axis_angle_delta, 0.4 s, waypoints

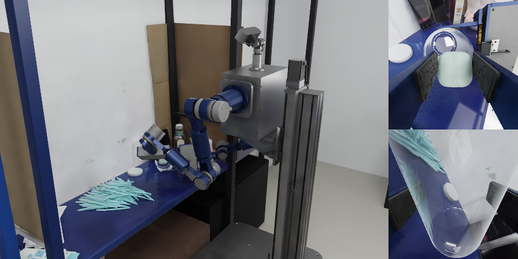R 433 128 89, 83 53 -17, 43 -43 79, 83. L 378 196 153, 33 -74 -58, -87 -48 11, 43. Camera -718 1445 906, 55 -76 -34, -81 -59 0

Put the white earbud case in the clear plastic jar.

right position: 0.0 0.0 0.0; gripper: 4.3
left position: 0.9 -0.7 -0.8; rotation: 0.05 -0.55 0.83 0.4; gripper: 0.0
